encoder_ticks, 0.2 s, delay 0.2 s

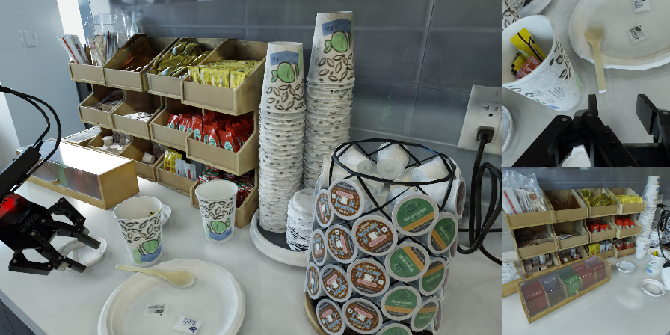R joints 3 2 13 -156 -80 127 -2, 398 -53 62, 29 -73 -61, -94 -9 -34, 45. Camera 31 -488 448, 86 30 -41, 32 -95 -1
2080,2068,2197,271,1140,3488,2031,45

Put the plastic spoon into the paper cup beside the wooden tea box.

2091,2101,2201,269,1066,3441,2066,45
